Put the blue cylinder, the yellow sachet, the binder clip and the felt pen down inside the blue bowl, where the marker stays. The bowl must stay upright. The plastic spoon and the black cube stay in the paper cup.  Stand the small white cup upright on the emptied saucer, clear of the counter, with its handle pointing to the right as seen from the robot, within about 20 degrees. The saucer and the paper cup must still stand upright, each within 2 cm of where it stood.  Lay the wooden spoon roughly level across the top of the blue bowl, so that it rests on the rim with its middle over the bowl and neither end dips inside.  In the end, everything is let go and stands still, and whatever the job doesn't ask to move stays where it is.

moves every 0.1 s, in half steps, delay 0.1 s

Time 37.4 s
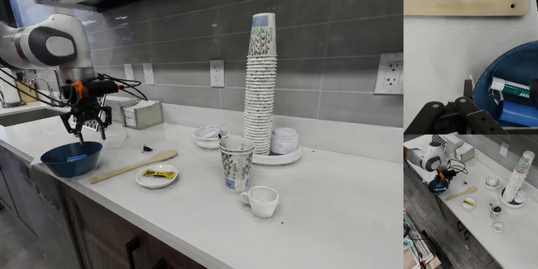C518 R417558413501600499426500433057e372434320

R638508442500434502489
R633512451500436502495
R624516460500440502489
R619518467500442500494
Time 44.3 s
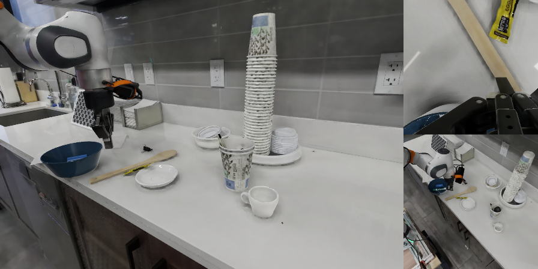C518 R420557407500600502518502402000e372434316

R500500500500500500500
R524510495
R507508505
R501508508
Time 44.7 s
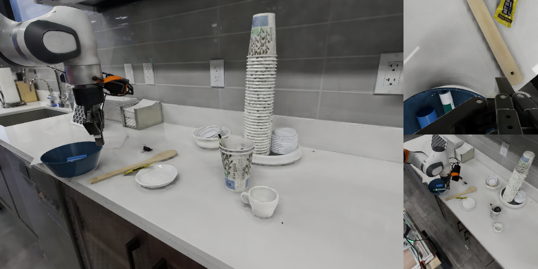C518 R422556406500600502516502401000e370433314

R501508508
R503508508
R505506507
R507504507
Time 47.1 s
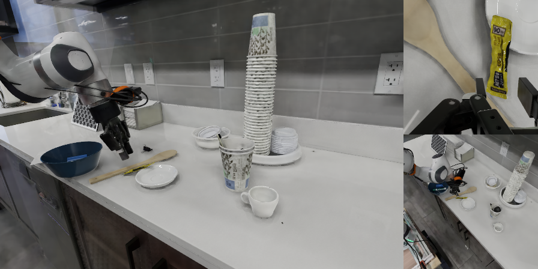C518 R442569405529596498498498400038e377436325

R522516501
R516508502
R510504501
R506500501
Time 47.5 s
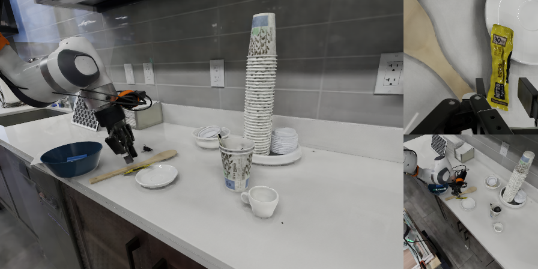C518 R444570405529596498498498400038e378436326

R506500499
R506500499
R504500500
hold
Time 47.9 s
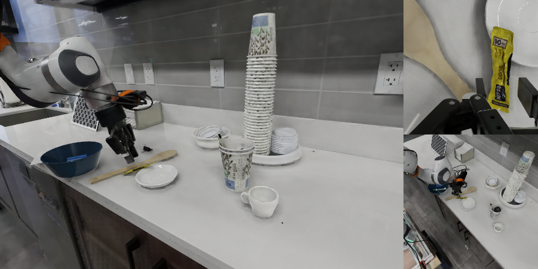C518 R445570405530595498497499400038e378436326

hold
hold
hold
hold
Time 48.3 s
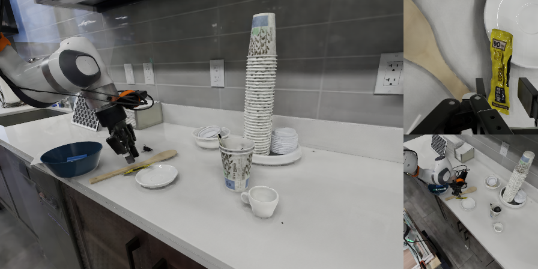C518 R445570405530595498497499400038e379436326

hold
hold
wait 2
R501516496
R503530492
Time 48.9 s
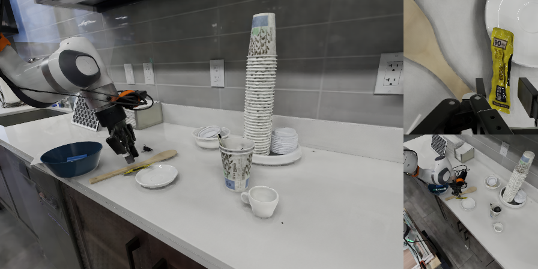C518 R445571405530595498497499400038e379437327

R505542491
R505548489
R505544491
R505538493
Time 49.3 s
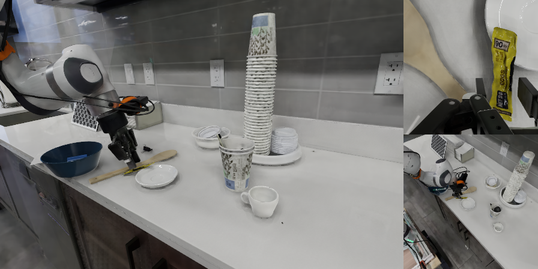C518 R445576404530595498497499400038e381438330

R505522493
R505510495
R506502497
R506498497
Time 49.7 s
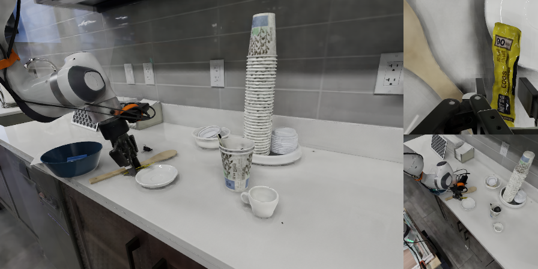C518 R445579404529596498497499400038e383439332

R506498497
R504498498
R500498498502500500462
R498498500500500500462
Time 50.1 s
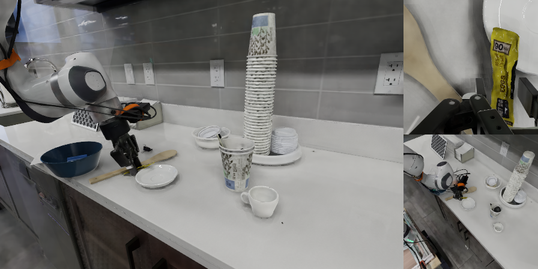C518 R447579404530595498496499400029e383439332

R496500500500500500466
R496500499500500500475
R496500499500500500485
R498500496500500500490
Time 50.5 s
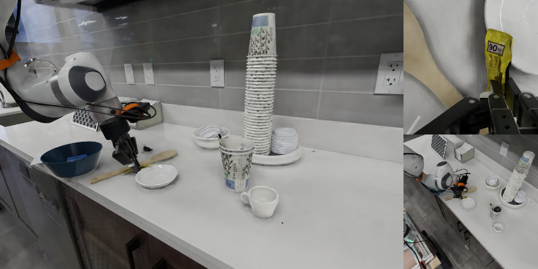C518 R446579404530595498497499400010e383439332

R498500496500500500490
R498500496500500502490
hold
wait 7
R490482499
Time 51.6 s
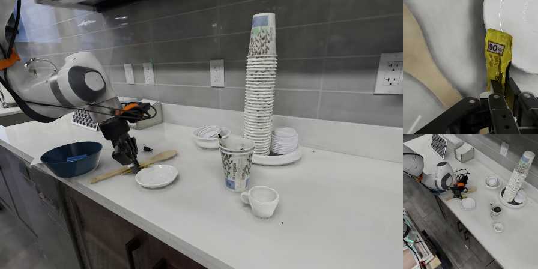C518 R446579404529596498496500400010e382439331

R480462501
R462434505499492504490
R446410507495486509490
R420390508492476515490
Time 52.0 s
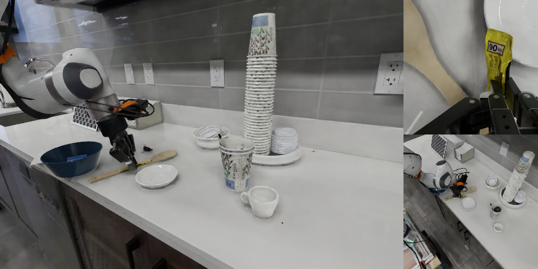C518 R443574405526596500499500400010e379437327

R400380509491470521490
R374390508491466523490
R358402508491462525490
R352430509493462525490
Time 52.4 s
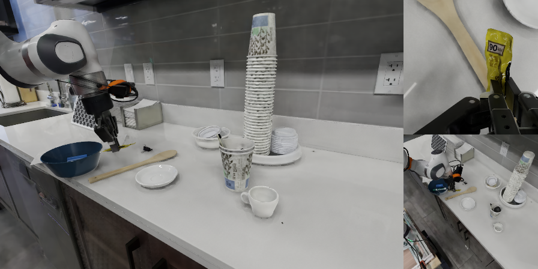C518 R427559407515599501515498401010e371434317

R352452509493464525490
R366488507495470521490
R378514505494474517490
R402542502495484511490
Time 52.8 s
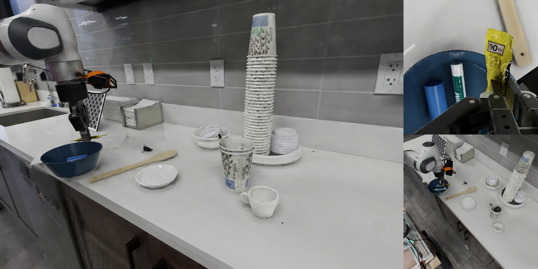C518 R404556409502600501532500405010e366433311

R422560504495490507490
R448570506498496502490
R465576512
R478572515
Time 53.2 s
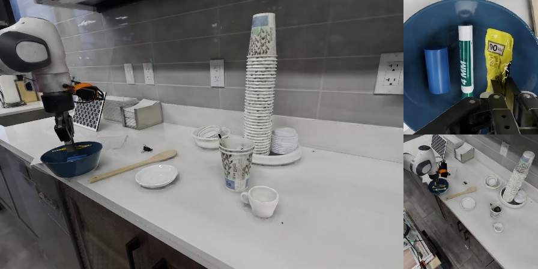C518 R396565408500600500536500407010e367433314

R482566516
R484556518
R484546520
R486530520
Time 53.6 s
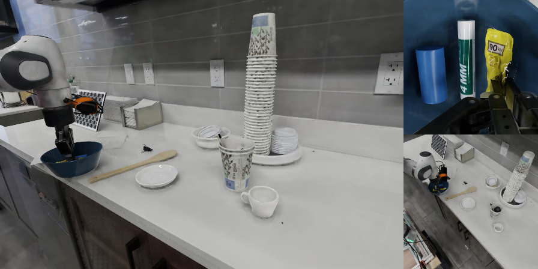C518 R395573408500600500536500407010e368434319

R488518520
R490508517498502498522
R490504517500502498522
R490502517500502498521
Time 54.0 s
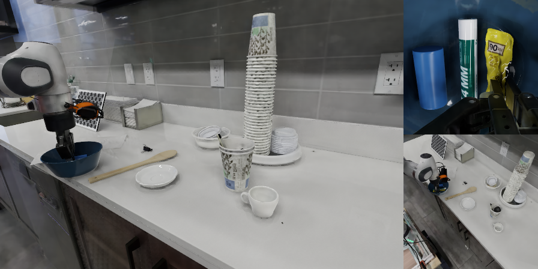C518 R394574408500600500536500407024e369434321

R492502517500502498512
R494502515
R500502514
R503502510
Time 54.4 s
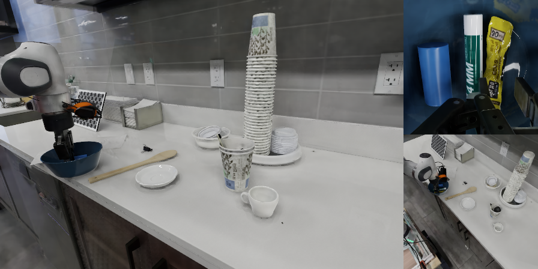C518 R393574410500600500535500406032e369434322

R505502505
R504500501
hold
hold
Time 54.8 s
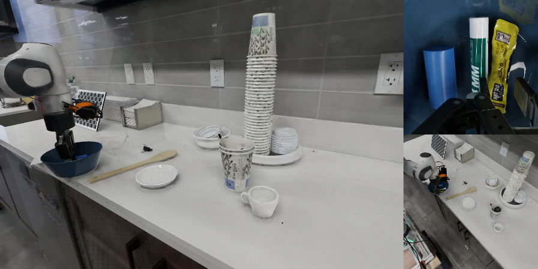C518 R393575410500600500535500406032e369434323

hold
hold
hold
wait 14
R509480505
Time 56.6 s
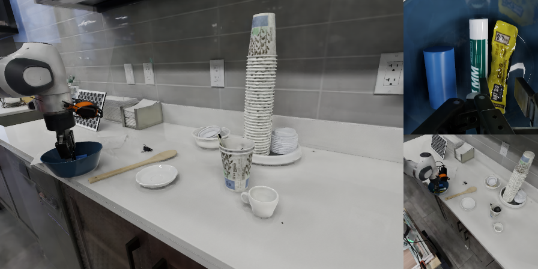C518 R393574410500600500535500406032e369434322

R515460510
R525440519500526500500
R530426527500550500500
R534424532500570502500
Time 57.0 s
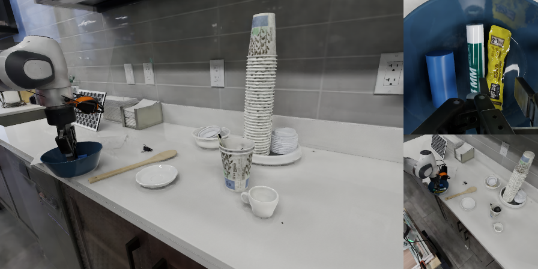C518 R396568411501600499525499403032e368434319

R536428534500580502500
R541438539500586502500
R546448545500590502500
R553466550500590502500
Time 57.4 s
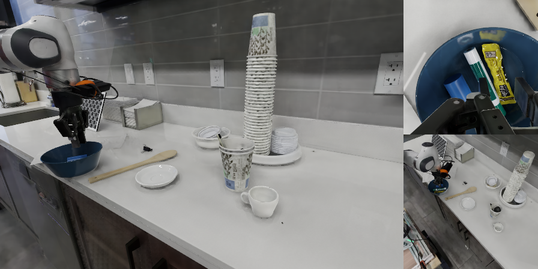C518 R404556416501600500477500403032e368433317

R559482555500590504500
R564504558500590504508
R566522562499590504508
R565536564499590504509
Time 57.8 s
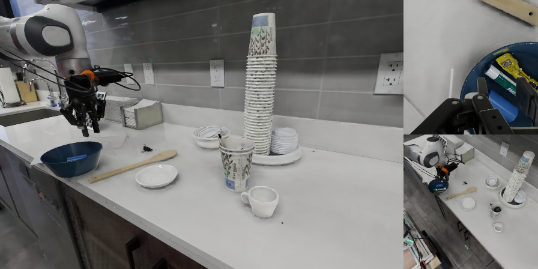C518 R412552420502600501440502420040e370434321

R565544564499590504500
R565548566499590504507
R567550566499590504505
R567550568500590504509
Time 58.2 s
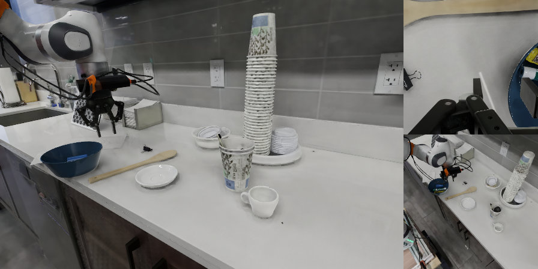C518 R422556426501600500410501456048e376437329

R565550570500592504500
R564550573502592504508
R562552577502592504500
R558552579502590504507
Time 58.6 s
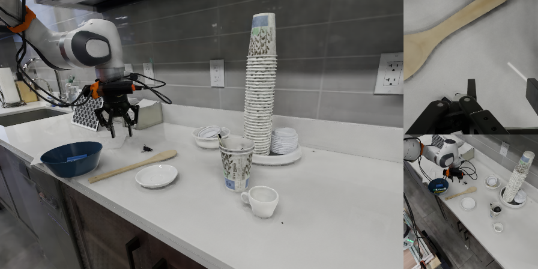C518 R433562433501600499400501508057e382442339

R557554584502590504500
R549554587502590502508
R542556592500590502500
R531560585500570502500
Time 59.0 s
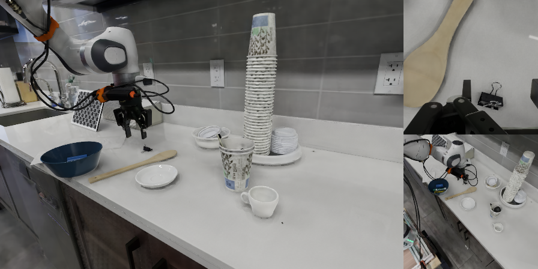C518 R442566441501600500414501551065e386447348

R522564576500550504500
R513564559500528504500
R507560543500516504500
R502546534500508504500
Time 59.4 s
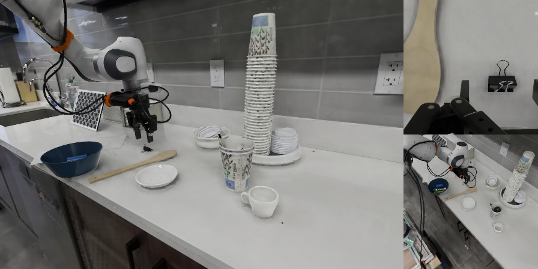C518 R444572446501600500422501563065e388452354

R500534528
R497524527
R497520523
R495518521
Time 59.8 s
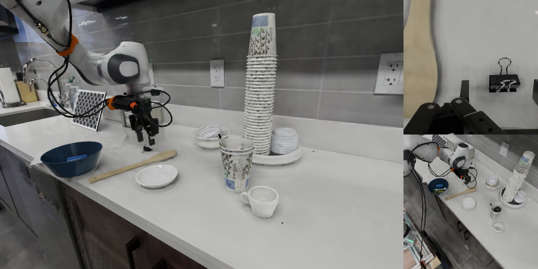C518 R444574447500600500423500564065e389454357

R494520519
R496518517
R498516514
R501508510
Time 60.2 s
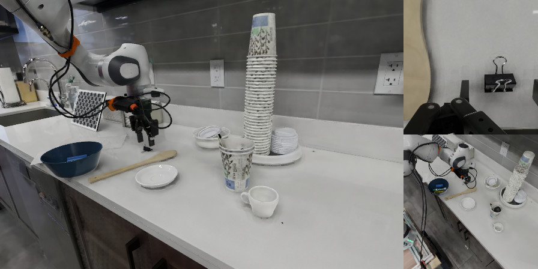C518 R444576449499600500424499565065e389456358

R502502504
hold
R502496498
hold
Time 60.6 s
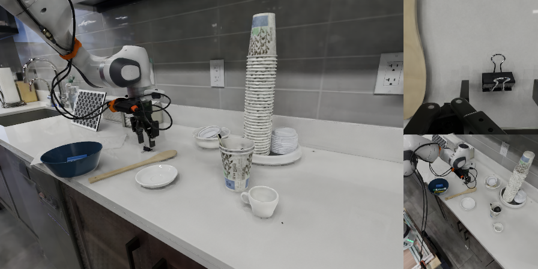C518 R444577450499600500424499565065e389456359

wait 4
R498498498
R498498496
R498498496
R498498496
R498498496
R498498496
R498498496
R498500496
hold
hold
hold
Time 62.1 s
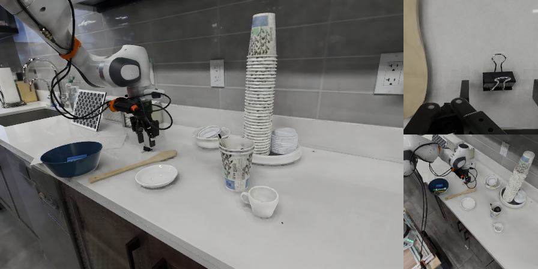C518 R444576450499600500424499565065e389456359

hold
hold
R498510502500498500491
R496520502500496500491
R496526502500496500494
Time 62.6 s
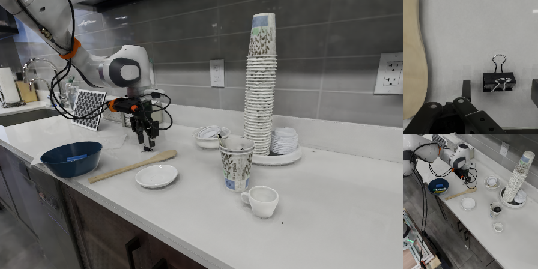C518 R444577449499600500423499564056e389456359

R497530504
R499526506
R499520508
R501516510
